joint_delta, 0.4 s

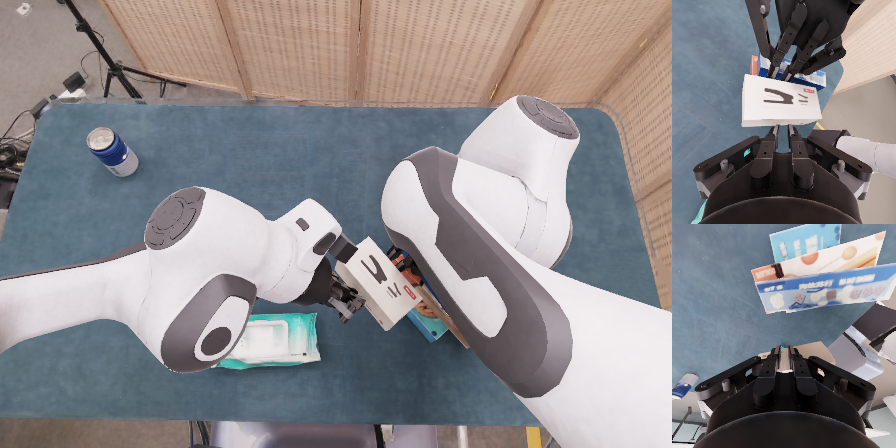R joints 7 2 5 -129 23 120 8, 458 -88 213, -22 30 -93, -82 -57 1, 14. L joints -93 -33 71 -153 2 155 -28, 385 -18 222, 0 -54 -84, -65 -64 41, 14. Camera 262 -13 864, 35 5 -94, 13 -99 0

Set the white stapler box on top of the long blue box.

R444511444544472427402501 L179600681647405530463501
